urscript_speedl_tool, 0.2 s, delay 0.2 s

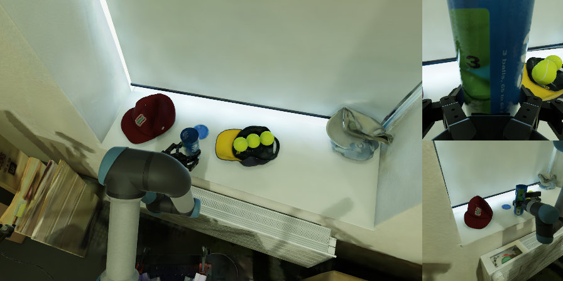R -104 1185 588, 56 24 80, 82 0 -57, 70. Camera 1293, -1 89 46, 100 2 0

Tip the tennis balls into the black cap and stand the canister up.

speedl(in_tool([0.000, -0.001, 0.002, 0.00, 0.00, 0.00]), a=5)
rq_move(163)
